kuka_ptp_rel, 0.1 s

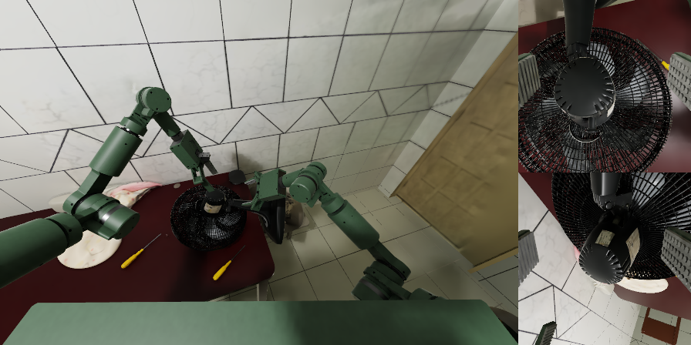R joints 140 -110 50 71 28 -74 -41, 590 57 282, 36 62 -69, -91 8 -40, 85. L joints -150 -96 120 -70 -45 111 42, 597 177 348, 0 -36 -93, -100 -5 2, 85. Torso joints 270. Base. Camera 110 0 847, 74 0 -68, -1 -100 0

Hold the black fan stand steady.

SET_base({forward 4.8, left -1.8, turn_left -0.16})
